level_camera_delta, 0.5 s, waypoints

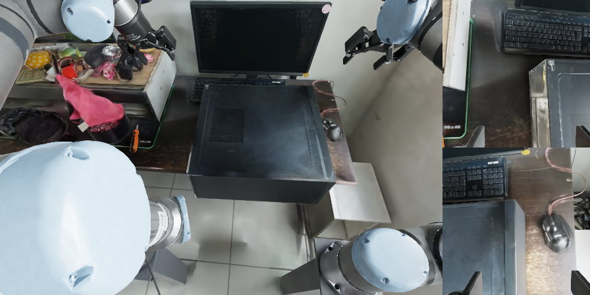R 369 389 546, -15 94 30, 98 19 -9, 88. L -201 388 601, 21 93 29, 98 -19 -10, 88. Camera 748, -3 82 58, 100 4 0

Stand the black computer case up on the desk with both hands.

R444600599465492539500 L620603577456506468500
